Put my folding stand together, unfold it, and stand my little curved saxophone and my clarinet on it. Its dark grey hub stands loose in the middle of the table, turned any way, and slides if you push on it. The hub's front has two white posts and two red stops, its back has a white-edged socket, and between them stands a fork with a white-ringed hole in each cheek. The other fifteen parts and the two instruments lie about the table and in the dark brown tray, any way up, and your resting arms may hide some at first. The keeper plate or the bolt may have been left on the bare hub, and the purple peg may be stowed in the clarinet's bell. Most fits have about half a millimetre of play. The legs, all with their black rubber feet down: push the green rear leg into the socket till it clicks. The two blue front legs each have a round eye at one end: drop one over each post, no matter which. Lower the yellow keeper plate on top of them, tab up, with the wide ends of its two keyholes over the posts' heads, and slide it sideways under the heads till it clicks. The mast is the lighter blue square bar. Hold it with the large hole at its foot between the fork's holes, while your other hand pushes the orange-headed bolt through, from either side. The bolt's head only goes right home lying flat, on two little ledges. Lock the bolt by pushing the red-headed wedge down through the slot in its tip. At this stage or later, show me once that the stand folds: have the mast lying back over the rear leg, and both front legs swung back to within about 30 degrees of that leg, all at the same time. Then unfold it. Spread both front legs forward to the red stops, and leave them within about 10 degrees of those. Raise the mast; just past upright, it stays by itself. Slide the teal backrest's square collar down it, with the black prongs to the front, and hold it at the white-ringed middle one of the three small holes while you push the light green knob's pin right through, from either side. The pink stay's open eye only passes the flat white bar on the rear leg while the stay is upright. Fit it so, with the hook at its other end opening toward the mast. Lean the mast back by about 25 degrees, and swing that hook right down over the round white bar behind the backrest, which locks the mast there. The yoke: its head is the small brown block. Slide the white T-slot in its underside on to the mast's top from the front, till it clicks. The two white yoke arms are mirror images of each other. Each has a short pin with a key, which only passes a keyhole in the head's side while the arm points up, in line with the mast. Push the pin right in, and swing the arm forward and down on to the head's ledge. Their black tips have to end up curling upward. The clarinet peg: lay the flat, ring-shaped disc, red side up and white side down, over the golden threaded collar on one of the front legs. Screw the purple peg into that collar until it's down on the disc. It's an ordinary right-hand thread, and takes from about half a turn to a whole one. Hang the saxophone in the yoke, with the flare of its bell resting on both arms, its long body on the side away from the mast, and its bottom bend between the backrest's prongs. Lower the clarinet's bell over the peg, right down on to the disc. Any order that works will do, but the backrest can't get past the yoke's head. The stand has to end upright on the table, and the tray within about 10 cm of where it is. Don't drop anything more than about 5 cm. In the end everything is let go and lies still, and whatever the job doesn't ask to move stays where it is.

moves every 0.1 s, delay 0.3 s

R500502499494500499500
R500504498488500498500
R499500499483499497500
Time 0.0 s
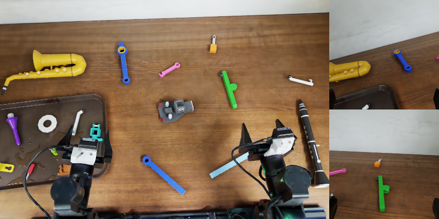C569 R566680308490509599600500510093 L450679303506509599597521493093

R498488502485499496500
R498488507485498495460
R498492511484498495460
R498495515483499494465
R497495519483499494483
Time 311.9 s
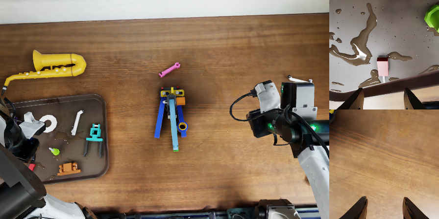C569 R563683314485587547595500531035 L396709287491596475596502473038

L499510497
L497518495500498500500
L499518492
L503520486497499497500
L503520487497499497500
L503520488497500497500
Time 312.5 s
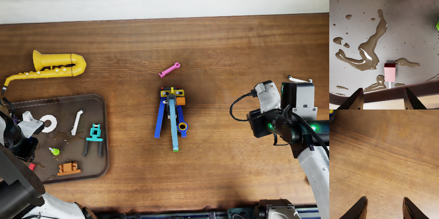C569 R563683314485587548595500531035 L393712288489597477597504474038

L505515489497501497500
L506513490498501498500
L506512490
L506512489497501498500
L506512489497501497500
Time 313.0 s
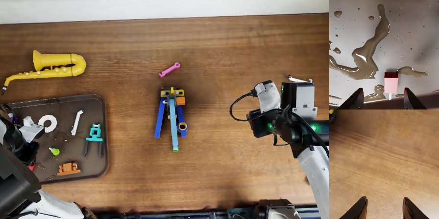C569 R563683314485587548595500531035 L392717286490597476597504476038

L505514490497501498500
L506514490498501498500
L506511490498501497500
L507507491497501497500
L506506492498501497500
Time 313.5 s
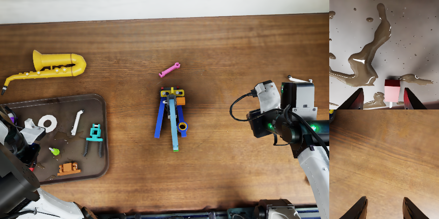C569 R563683314485587548595500531035 L392720285490597476597504476038

L507505493498501498500
L507504493498501498500
L507505493498501498500
L505503495
L503502497
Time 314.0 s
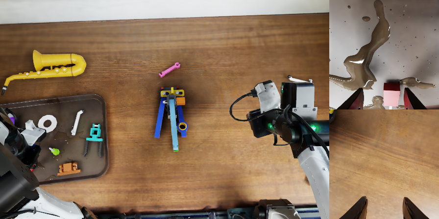C569 R563683314485587548595500531035 L392722284491597476597504476038

hold
hold
L500500500500500500468
L500500500500500500468
L500500501500500500486
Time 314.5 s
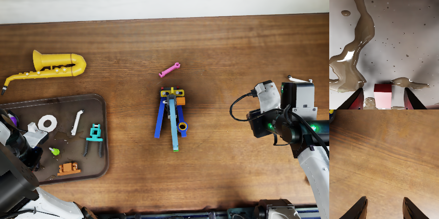C569 R563683314485587548595500531035 L394723283492596474597502476038

L500500500500500500493
L500500501500500500493
L500500500500500500493
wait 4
L500489500
L500477500
L494472511501506500490
L484467527504513503490
L481468541506519504490
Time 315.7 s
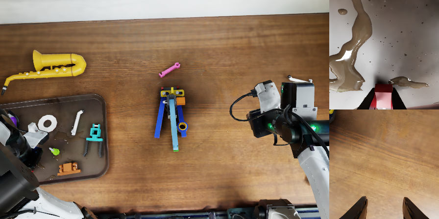C569 R563683314485587548595500531035 L395722282493596473597500475014

L487471544504524502490
L496476547502525501490
L502482547501525500490
L504487536500519500490
L507488536501518500490
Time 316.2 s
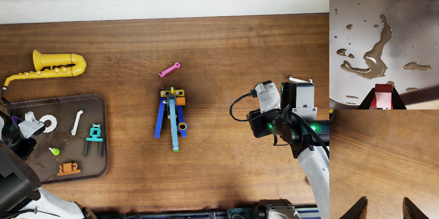C569 R563683314485587548595500531035 L391713291488597477591501459014

L510487539501518500490
L511488540501517501490
L515488540501517501490
L518489540500516500490
L520489541501517500490
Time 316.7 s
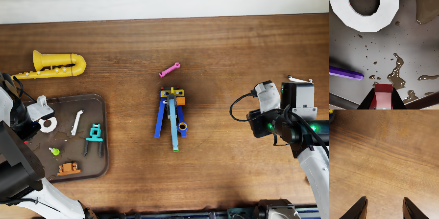C569 R563683314485587548595500531035 L394710306483597481578501437014

L522491542501516501490
L524491540501516501490
L526492541501516501490
L527492540501516500490
L528493539501516500490
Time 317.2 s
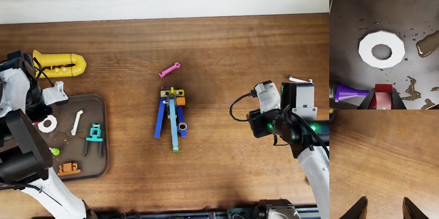C569 R563683314485587548595500531035 L401708321480597485563501422014

L529494538501516500490
L531495537501516500490
L533495536501516501490
L534495535501515501490
L535496533501515501490
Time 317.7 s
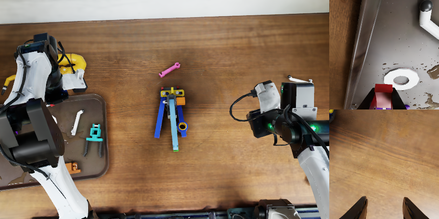C569 R563683314485587548595500531035 L412707335477597490545501411014

L535497533501515500490
L535498531500516500490
L537499530501516501490
L539500529501516501490
L540499527501516501490
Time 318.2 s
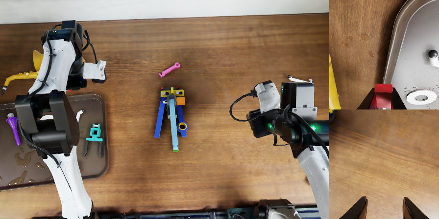C569 R563683314485587548595500531035 L426708348475597494527501404014

L540500525501517501490
L540502523500517501490
L539502521500517501490
L541505519500518501490
L543506516500519501490
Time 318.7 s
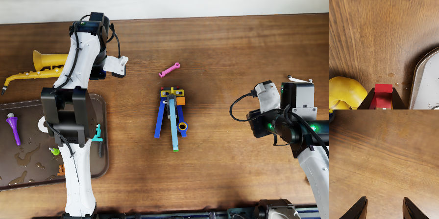C569 R563683314485587548595500531035 L441710359474597500506502400014

L539505512500517501490
L540506508500518501490
L538507506501519501490
L534506505501517501490
L530509498499516501490
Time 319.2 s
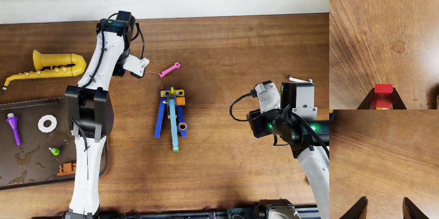C569 R563683314485587548595500531035 L456714365474596505484501401014

L524511494498514502490
L520510492498512502490
L518502494499510501490
L514495496501508501490
L510494499502505500490
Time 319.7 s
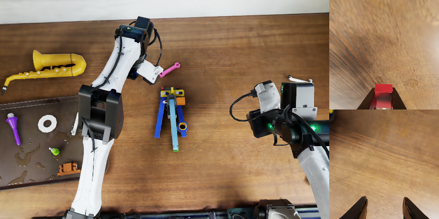C569 R563683314485587548595500531035 L468719366475596511465501406014

L507493500502503500490
L506490501502502499490
L506493501502502499490
L506496500
L506498500
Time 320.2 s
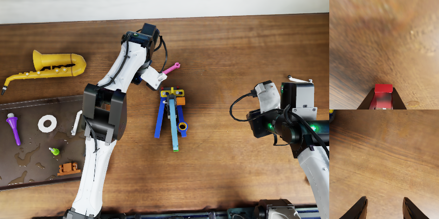C569 R563683314485587548595500531035 L470723365474596511459499409014

L506498499
L506498498
L506498498
L506498498
L506498498
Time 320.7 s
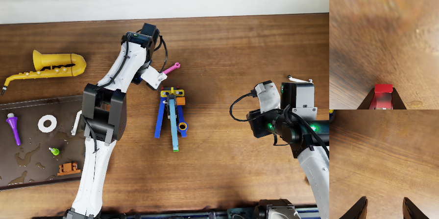C569 R563683314485587548595500531035 L470723365475596512459501409014

L506498498
L505498498
L505498498
L505498498
L505498498
L504498499
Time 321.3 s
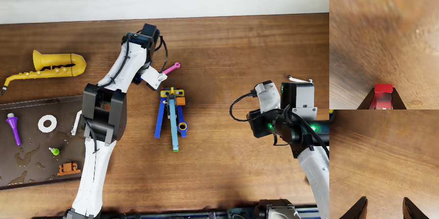C569 R563683314485587548595500531035 L471723365474596513458501409014

L503498499
L502498500
L501498500
L501498500
L501498501
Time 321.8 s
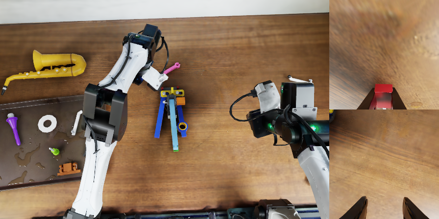C569 R563683314485587548595500531035 L471723365474596513458501409014

hold
L500498501
L500498501
L500498501
L499498501
L499498501
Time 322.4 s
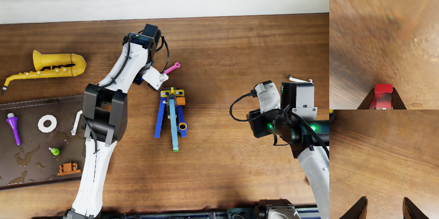C569 R563683314485587548595500531035 L472723365475596513457501410014

L499498501501500501516
L499498501501500501516
L498499501500500501512
L498499500
L498498502
L498498502
L498498502
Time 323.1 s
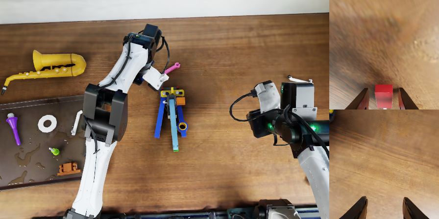C569 R563683314485587548595500531035 L472723365476596513457501410029

L498498502
L499498502
L499499502
L499499502
L499499502
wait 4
L503488498
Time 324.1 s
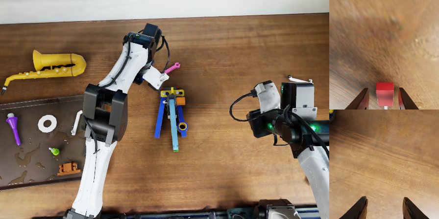C569 R563683314485587548595500531035 L472723365476596513457501410029

L506476496
L508470498503496498500
L510469499506493497500
L509475500509487495500
L508480500511482494500
L506487497511478493500
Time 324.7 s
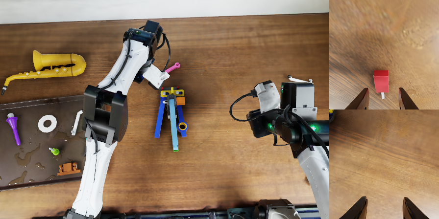C569 R563683314485587548595500531035 L473718364475596512457500410029

L504494493510476493500
L504499492509475493510
L504499492509474493510
L504498492510474493505
L503497493510474493500
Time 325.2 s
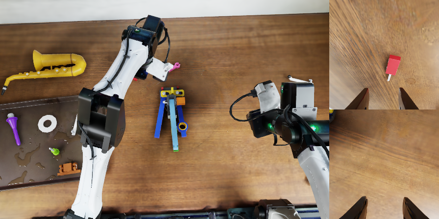C569 R563683314485587548595500531035 L476710365478595521476516404031

L503497492510474493500
L503497493510474493500
L503498492510473493500
L502499493511473493500
L502499493511473493500
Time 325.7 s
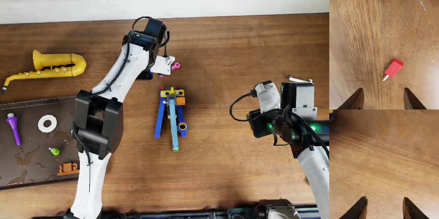C569 R563683314485587548595500531035 L477708364479594528506530405038

L501499492511474493500
L501500493511474493500
L501500493511474493500
L501500493511473493500
L501501492511473493500
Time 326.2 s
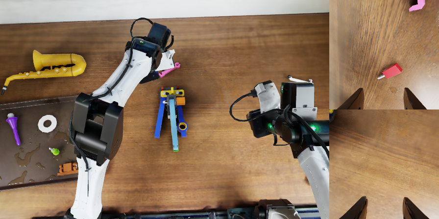C569 R563683314485587548595500531035 L479707364478591536535541416038

L500501493512473493500
L500500493512473493500
L499500494512473493500
L499500494513473493500
L498501495510480495500
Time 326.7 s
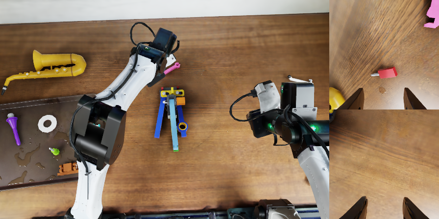C569 R563683314485587548595500531035 L481706363474587541560548436038

L496501494506486497500
L496501495503492499500
L496501495502494500500
L497502495501496500500
L497502495501497500500
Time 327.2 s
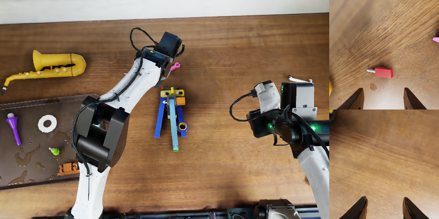C569 R563683314485587548595500531035 L482706362470584544575550456038

L497502496
L499500498
hold
hold
L501501499504493498500
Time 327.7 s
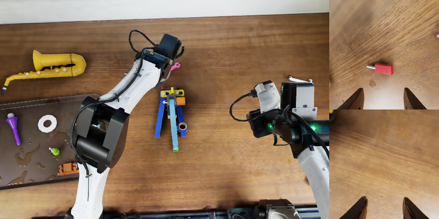C569 R563683314485587548595500531035 L481706361468584544577550460038

L502502499507487497500
L502501498509482495500
L501501499510479494500
L499503499511477494500
L499505499511476494500
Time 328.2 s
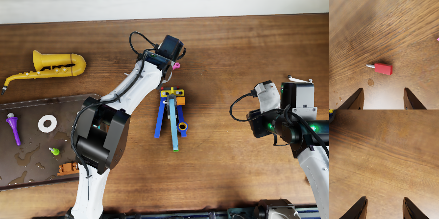C569 R563683314485587548595500531035 L482706361467583545580550468038

L499507499511476494500
L499509500510476494500
L498511501510476494500
L499513503511476494500
L500514504511476495500
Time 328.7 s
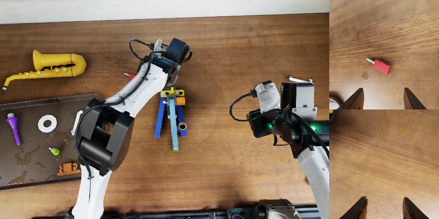C569 R563683314485587548595500531035 L483704360461579548589546498038

L500513504511476495500
L500513505512476494500
L499513505512476494500
L498514505512476494500
L498515505512476495500
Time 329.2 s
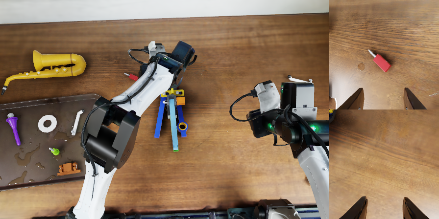C569 R563683314485587548595500531035 L483705360453575546588536530038

L498515505512476495500
L498515505512477495500
L496516506512476494500
L494516506512477494500
L495515506509483496500
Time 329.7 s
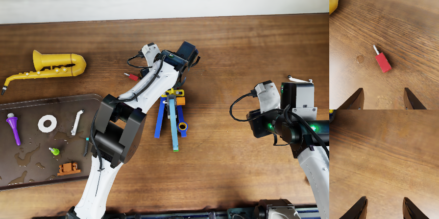C569 R563683314485587548595500531035 L482707360446573542577523559038

L494515505508483497500
L493516504508481497500
L493518505509479496500
L493520505510479496500
L493517505507484497500
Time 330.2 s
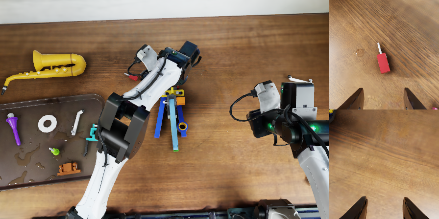C569 R563683314485587548595500531035 L481708361442572538562509578038

L493515504504490499500
L493512504501495501500
L493512504499497502500
L493512504498498502500
L492513503498498502500
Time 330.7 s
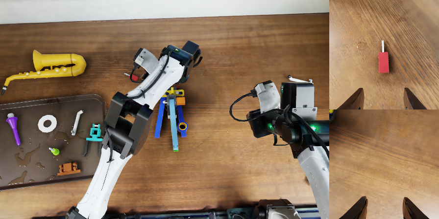C569 R563683314485587548595500531035 L481710361439571535546497589038

L492513501497499502500
L494508501
L497503501
hold
hold
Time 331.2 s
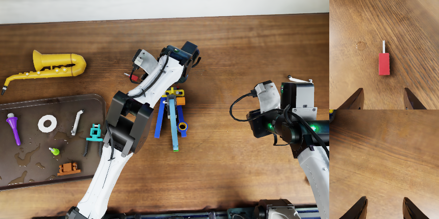C569 R563683314485587548595500531035 L480713362438571533544498590038

hold
L495506504
L490513506
L489514505
L486518500496500502500
L488520499495500502500
L489521498495501502500
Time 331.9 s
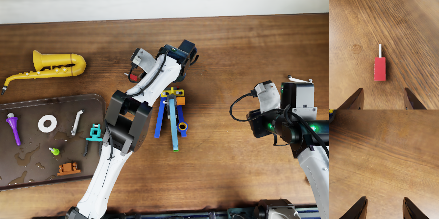C569 R563683314485587548595500531035 L478714364438571534543495590038

L492518497496501501500
L493515496496501501500
L494514496496501501500
L494514497496501501500
L493516496496501501500
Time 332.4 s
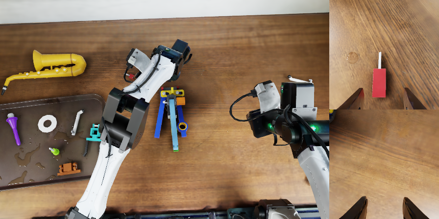C569 R563683314485587548595500531035 L475717366437571533543496590038

L492517496496501501500
L492517495496501501500
L494514495496501501500
L496512494496501501500
L498511494496501501500
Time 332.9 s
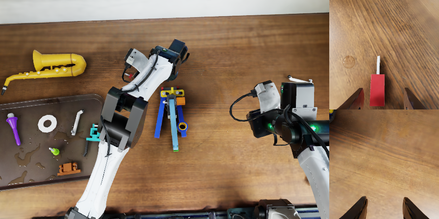C569 R563683314485587548595500531035 L473719367437571533542496590038

L498511494496501501500
L498510494496501501500
L499509494497501501500
L499508495497501501500
L499506497
